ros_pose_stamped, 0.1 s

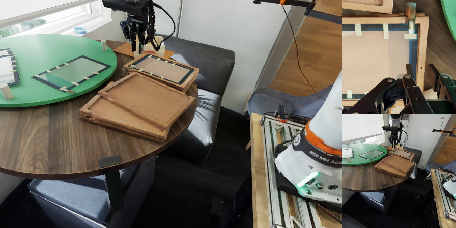R 640 -147 90, -1 1 -100, 100 -8 -1, 28. Camera 295 485 391, 21 -74 -65, -93 -36 12
pose: {position: {x: 0.6404, y: -0.1470, z: 0.0902}, orientation: {x: -0.736, y: -0.677, z: 0.002, w: 0.008}}
gripper: {position: 0.0277}

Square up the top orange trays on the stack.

pose: {position: {x: 0.6504, y: -0.1430, z: 0.0707}, orientation: {x: -0.736, y: -0.677, z: -0.002, w: 0.002}}
gripper: {position: 0.0280}
